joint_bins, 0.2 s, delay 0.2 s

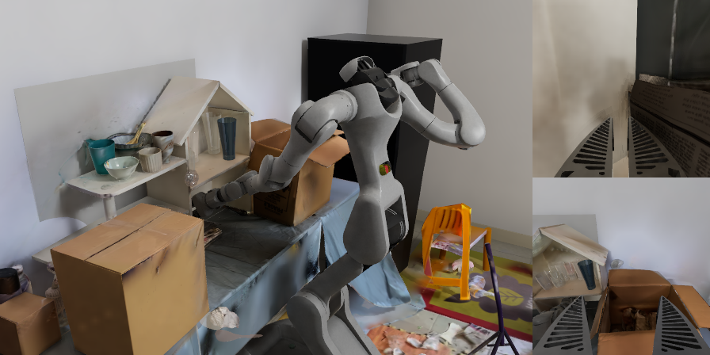R joints -125 -9 140 -167 140 -67 1, 263 -324 565, 93 3 -37, 2 -100 -2, 118. L joints 37 -7 46 -39 52 42 -4, 751 83 74, 85 15 -51, -51 -5 -86, 24. Camera -683 1458 956, 55 -76 -34, -81 -58 0

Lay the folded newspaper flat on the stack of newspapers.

128 128 128 128 128 128 128 252 142 144 134 84 140 144 105 56
